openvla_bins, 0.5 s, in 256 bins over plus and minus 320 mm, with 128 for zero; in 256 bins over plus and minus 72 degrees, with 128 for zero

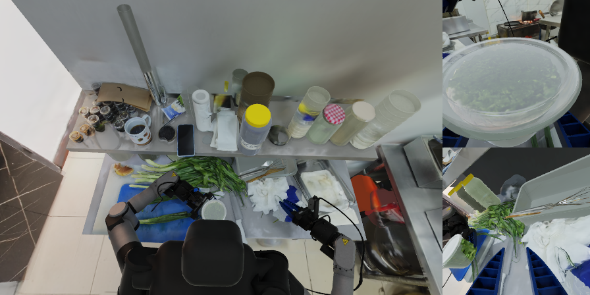R 288 256 1014, -63 -45 63, 73 -8 67, 31. L -37 332 1075, 77 63 -2, -59 71 -37, 89. Camera 1222, 1 -45 -89

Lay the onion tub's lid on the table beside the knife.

82 122 138 104 74 124 75 128 128 128 128 128 128 123
